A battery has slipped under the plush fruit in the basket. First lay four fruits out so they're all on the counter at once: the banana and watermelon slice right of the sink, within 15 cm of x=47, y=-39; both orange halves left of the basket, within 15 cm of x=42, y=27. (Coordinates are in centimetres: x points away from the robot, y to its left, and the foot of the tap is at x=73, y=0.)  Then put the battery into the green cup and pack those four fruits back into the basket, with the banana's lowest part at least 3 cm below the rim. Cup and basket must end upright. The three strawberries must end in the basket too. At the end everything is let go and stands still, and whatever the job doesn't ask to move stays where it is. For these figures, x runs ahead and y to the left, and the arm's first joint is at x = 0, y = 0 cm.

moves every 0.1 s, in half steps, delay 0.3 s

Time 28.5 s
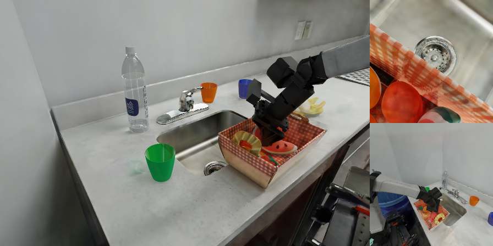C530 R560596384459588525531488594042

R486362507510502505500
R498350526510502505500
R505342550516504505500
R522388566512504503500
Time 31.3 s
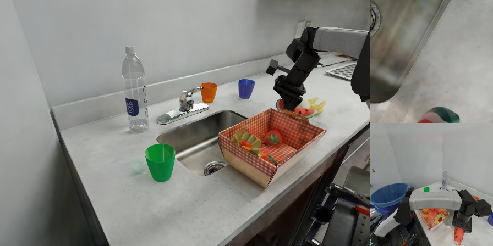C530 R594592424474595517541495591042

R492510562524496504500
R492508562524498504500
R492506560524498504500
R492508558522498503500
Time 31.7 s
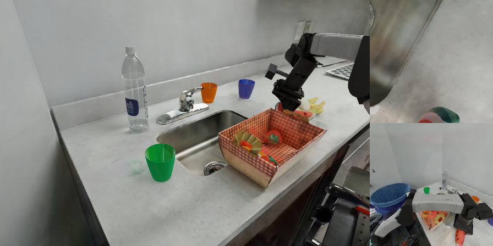C530 R595596426474595517541495591042

R493512554520498503500
R493516552518498503500
R493510550518498503500
R493504550520498503521
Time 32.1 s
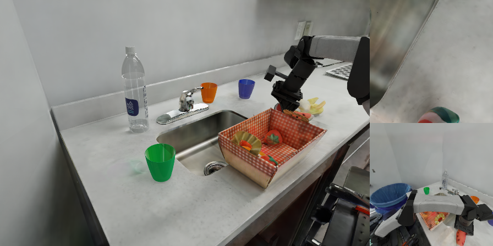C530 R595598428474595518541494591042

R493496552522498503521
R493492552522498503513
R493490550522498503500
R493490550522498503500
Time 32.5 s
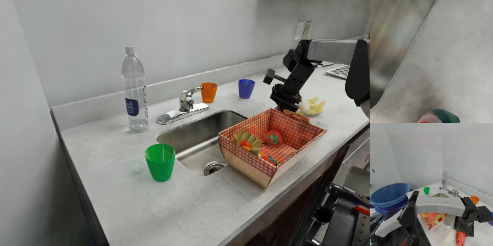C530 R595601428474595517541495591048

R493490548520498503500
R493492540518498503500
R494492530514498503500
R495492522510498503500
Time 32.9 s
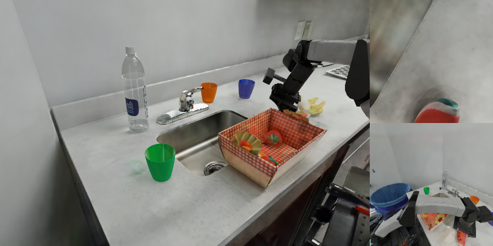C530 R595601430474595519541493591061

R497494512
R498496502
hold
hold
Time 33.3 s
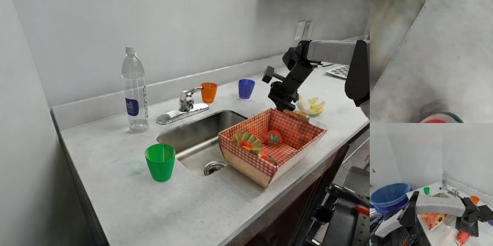C530 R594600434473593525540487591061

hold
R497454492502500500500
R495408488508500501500
R482378461504510504509
R470362432499520508509
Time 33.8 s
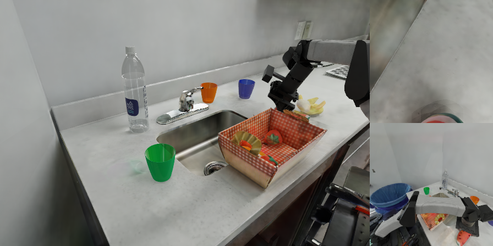C530 R594600435472593526540487591061

R460354401489530511505
R463384417491524509500
R458398409485526509500
R460426405479528509500
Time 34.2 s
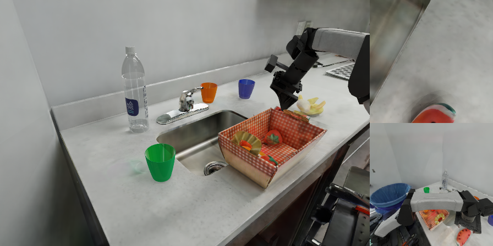C530 R593591434472592528543485589071

R461434397477530509500
R461428393479530509500
R471438414486524505500
R471452414484524505500
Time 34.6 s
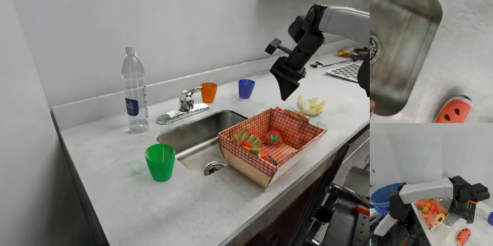C530 R586575423471592527554492584071

R470468408480526505500
R465478394476528504500
R471476414482522503500
R469474416486522503500
